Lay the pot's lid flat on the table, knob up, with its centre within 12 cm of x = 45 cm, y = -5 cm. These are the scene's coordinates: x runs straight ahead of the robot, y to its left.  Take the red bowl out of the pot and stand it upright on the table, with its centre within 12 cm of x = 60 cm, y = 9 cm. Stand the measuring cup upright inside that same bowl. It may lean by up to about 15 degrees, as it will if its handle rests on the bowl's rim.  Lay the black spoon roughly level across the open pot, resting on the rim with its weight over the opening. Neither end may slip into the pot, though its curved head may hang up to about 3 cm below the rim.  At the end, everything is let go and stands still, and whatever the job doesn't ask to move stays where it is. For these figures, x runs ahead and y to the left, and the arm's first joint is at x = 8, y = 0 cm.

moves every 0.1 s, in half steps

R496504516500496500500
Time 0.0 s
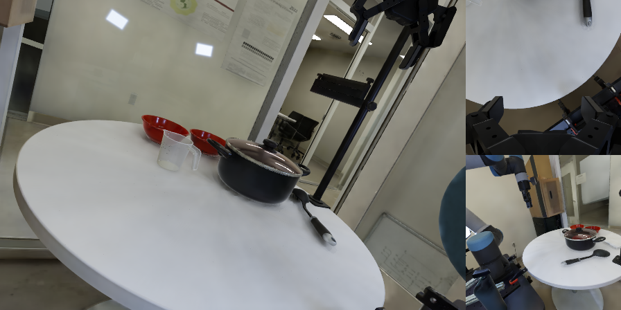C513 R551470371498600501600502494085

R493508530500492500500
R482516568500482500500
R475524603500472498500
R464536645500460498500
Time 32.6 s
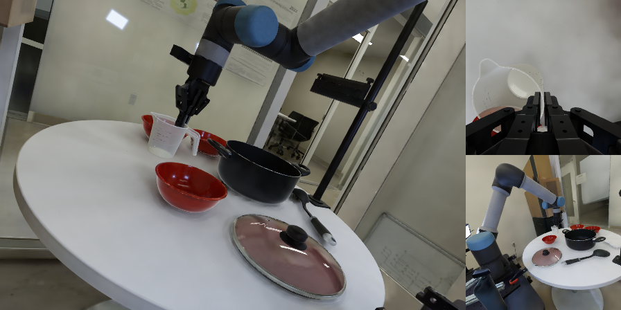C513 R481536423495599491546510588005

R578444420500518500496
R603466395500522500496
R613484385498524500496
R615496381498526500496
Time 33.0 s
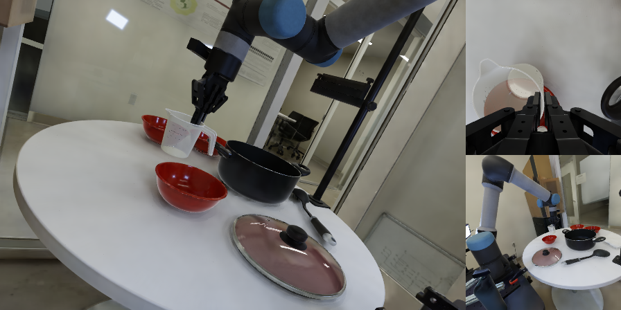C513 R491530412494599492552510585005

R598522400498522500496
R580546418500518500496
R553576449500512500496
R529598471500506500496
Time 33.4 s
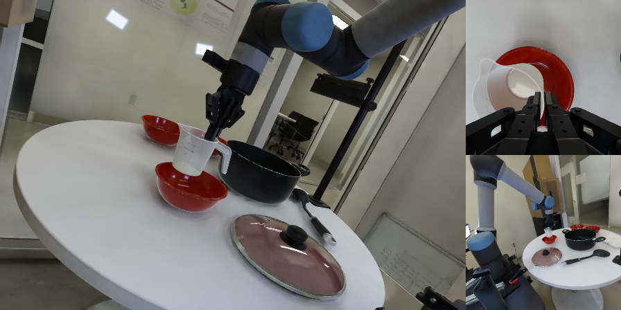C513 R501534401494599492559510580005

R516598488
R508594496
R506576498
R504560498
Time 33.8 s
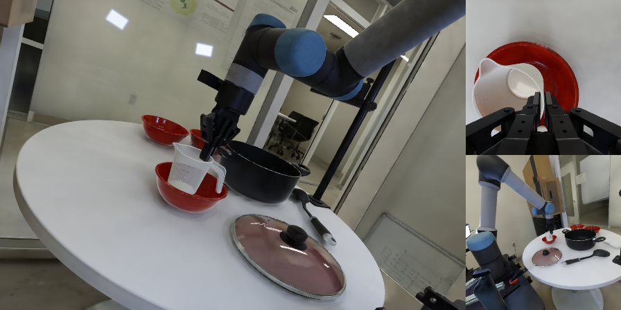C513 R502544401493599493559510580005

R504542498
R504526498
R504518498
R504512498
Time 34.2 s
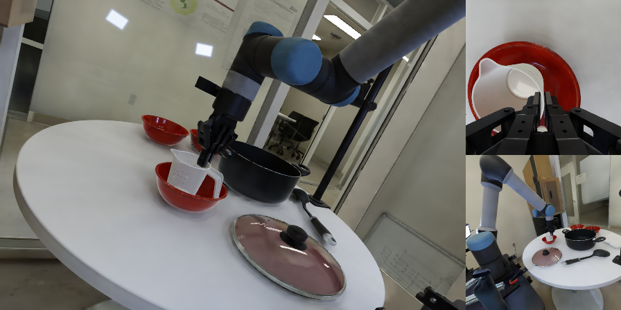C513 R502547401493600493559510580005

R504510498498500500520
R504510498498500500520
R504510498498500500520
R504508498500500500520
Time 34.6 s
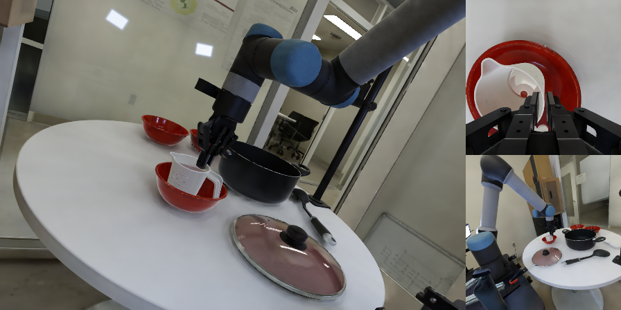C513 R502548400493599492559510580010

R502504500500500500515
hold
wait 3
R500486500
R500474500
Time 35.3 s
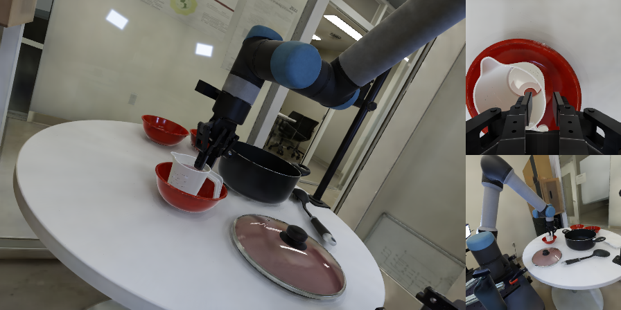C513 R503549400493599492559510580024

R502452502
R506432504
R528422511500504500500
R550418519502508500500
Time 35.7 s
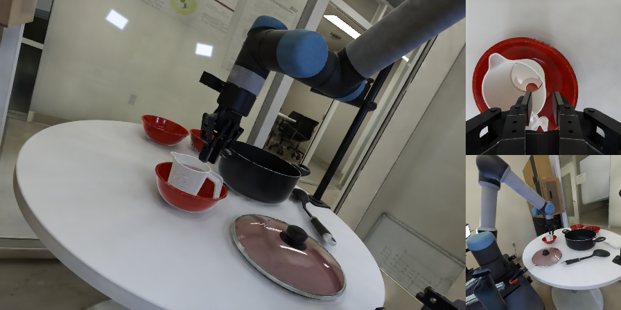C513 R503544400493599492559511580024

R593428532502518500500
R629440543504528498500
R663466552504540496506
R687488557506548496506
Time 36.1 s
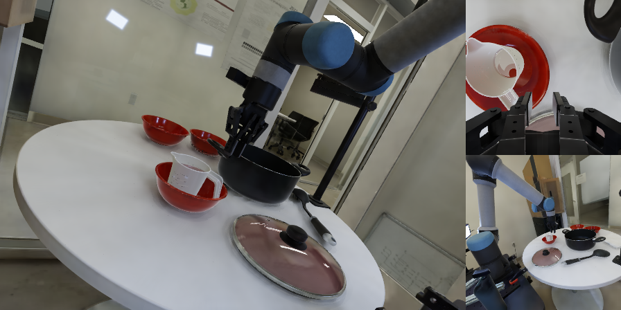C513 R518536405493600493568509573024

R698508561506554496510
R704520563506558494510
R706528563506560494510
R706530563504560494507
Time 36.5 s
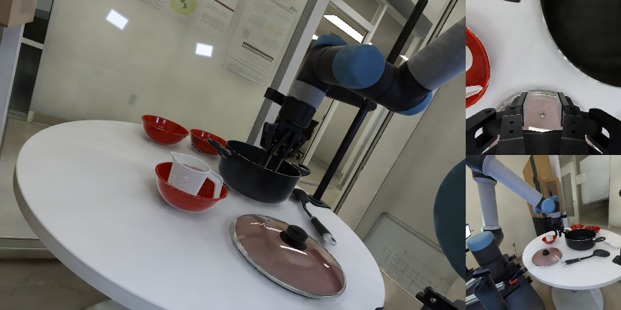C513 R542538413494600497583506555033

R706532563504560494509
R704532563504560494507
R698534559504558494509
R691534557502558494508
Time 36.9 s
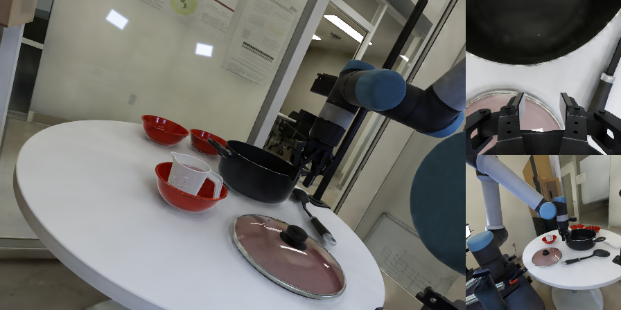C513 R563542420496600499593504536039

R669530550502550494508
R647528544500544494506
R613520533500534496505
R585514526500526496500
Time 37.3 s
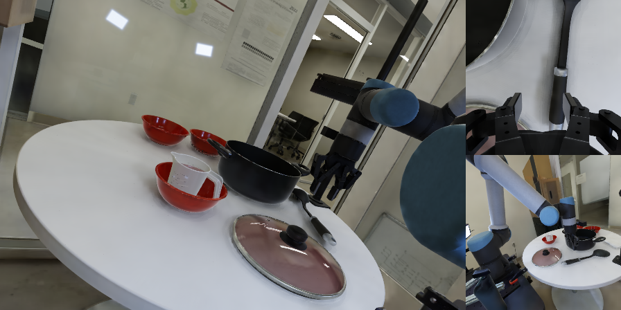C513 R584546426499600500599501515047

R554508517500516498500
R530504511502510498500
R516502508
R508500506
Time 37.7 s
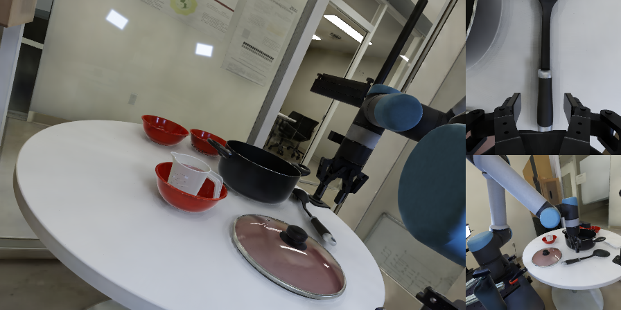C513 R589546427499600500599501510048

R504500504
hold
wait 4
R500514498
R500528496498498500500
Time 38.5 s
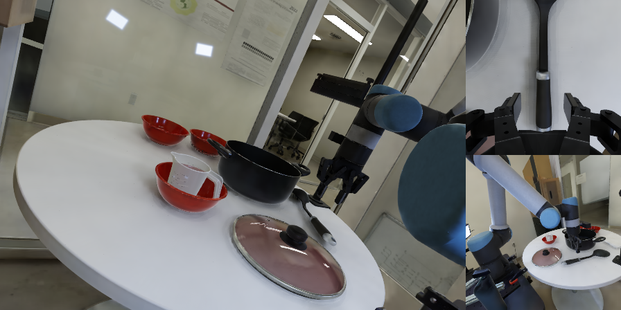C513 R590547428500600501600500509048

R502558492498496500500
R504584490
R504600492
R504606492
